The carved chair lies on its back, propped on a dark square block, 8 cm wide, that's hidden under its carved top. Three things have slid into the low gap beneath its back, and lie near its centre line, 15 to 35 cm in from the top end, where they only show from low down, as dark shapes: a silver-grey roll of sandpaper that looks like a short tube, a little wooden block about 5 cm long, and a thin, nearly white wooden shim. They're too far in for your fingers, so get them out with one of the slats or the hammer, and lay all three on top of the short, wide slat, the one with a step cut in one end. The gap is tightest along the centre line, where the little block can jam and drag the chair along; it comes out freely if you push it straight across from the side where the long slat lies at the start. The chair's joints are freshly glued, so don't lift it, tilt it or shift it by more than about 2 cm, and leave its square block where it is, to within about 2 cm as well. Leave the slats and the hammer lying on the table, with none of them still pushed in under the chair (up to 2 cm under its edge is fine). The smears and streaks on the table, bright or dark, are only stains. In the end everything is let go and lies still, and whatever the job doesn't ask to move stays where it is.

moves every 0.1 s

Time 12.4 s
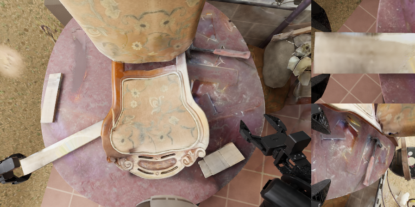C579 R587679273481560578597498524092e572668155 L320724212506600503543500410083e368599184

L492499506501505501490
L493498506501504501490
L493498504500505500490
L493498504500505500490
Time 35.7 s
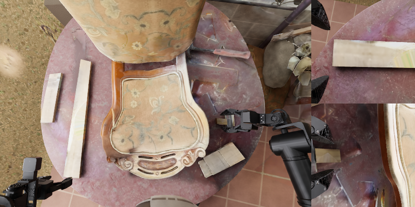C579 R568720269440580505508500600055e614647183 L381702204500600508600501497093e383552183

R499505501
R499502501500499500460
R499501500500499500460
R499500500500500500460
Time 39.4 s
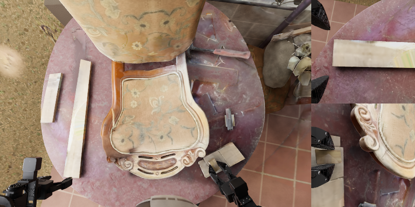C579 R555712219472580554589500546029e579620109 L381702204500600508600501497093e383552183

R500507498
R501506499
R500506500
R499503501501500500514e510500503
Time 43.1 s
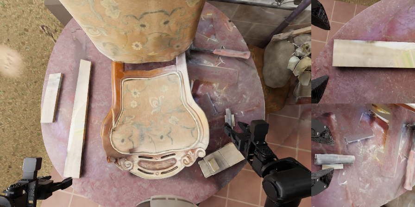C579 R579708267496582558600500506049e586665159 L381702204500600508600501497093e383552183

R503499508500502500500
R503500506
R504499507
R504499507500502500500
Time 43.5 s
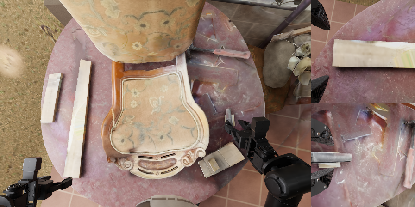C579 R580708270497582557600500505049e587665162 L381702204500600508600501497093e383552183

R503499506e509497506
R502500504e512495502
R503500502
hold
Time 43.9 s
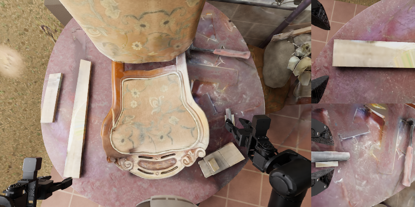C579 R581708271498582558600500503049e590664163 L381702204500600508600501497093e383552183

hold
hold
R500509503
R500517506
R499517502
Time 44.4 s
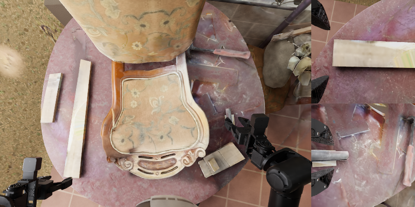C579 R581711273498582558600500503049e592663163 L381702204500600508600501497093e383552183

R498514500e514492496
R499512501e515491496
R500513498
R499508499
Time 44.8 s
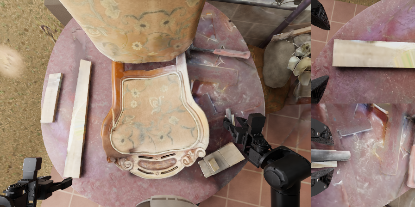C579 R581716274498582558600500503049e596661162 L381702204500600508600501497093e383552183

R499506499
R499506500
R499507499e509494498
R499507499e510493498
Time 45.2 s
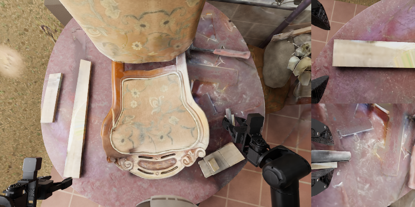C579 R581717274498582558600500503049e597660161 L381702204500600508600501497093e383552183

R500508498
R499506498
R499503499500500500460
R499501500500500500460
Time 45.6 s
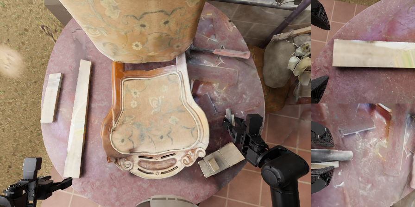C579 R581719274498582558600500503034e598659161 L381702204500600508600501497093e383552183

R499500499500500500460
R499500500500500500475
R499501500500500500476
R499500500500500500476
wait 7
R500482499
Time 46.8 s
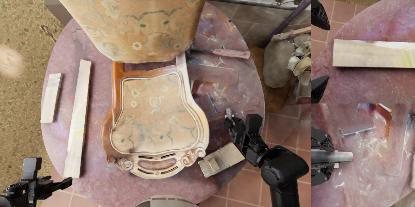C579 R581719272498582557600500503024e598659160 L381702204500600508600501497093e383552183

R500463499
R500460494502497500490
R498470483503494500490
R498484477501495499490e525474476
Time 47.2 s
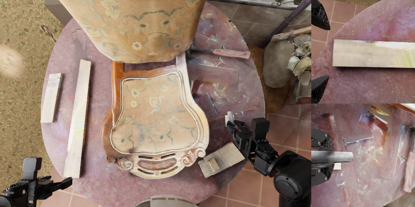C579 R578706267494582557600501509024e599657158 L381702204500600508600501497093e383552183

R497493473500494499490e528467470
R497499466500491498490
R494501462500491499490
R497500476499495499490
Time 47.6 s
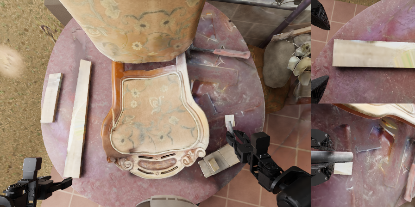C579 R576706255488582556598501520024e607644145 L381702204500600508600501497093e383552183

R497500476499495499490
R495497472501492499490
R493500462499490499490
R496501475499494499490
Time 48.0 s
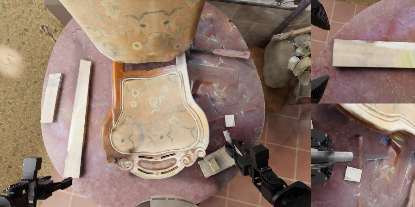C579 R573705244483582555595500530024e609632134 L381702204500600508600501497093e383552183

R496501476499495500490
R493498472501492500490
R493500462499491499490
R496501474498495500490
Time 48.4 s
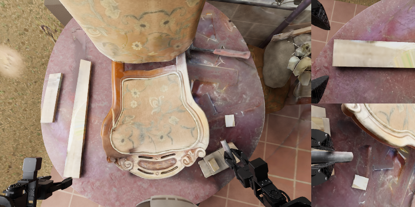C579 R571705233477582553592500539024e608619126 L381702204500600508600501497093e383552183

R496504478499495500490
R495505479501494500490
R494509473499494500490
R497506482499497500490
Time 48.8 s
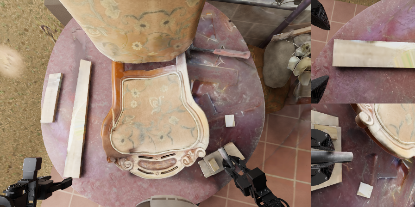C579 R569707225474582552589499546024e608610122 L381702204500600508600501497093e383552183

R499509491
R500512498e507500507
R500512500e509502509
R499509501
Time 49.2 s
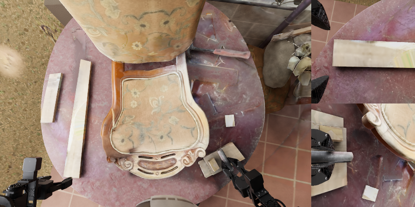C579 R569711223474582551589500546024e609609124 L381702204500600508600501497093e383552183

R499506501
R500504502
R500504502
R500505503
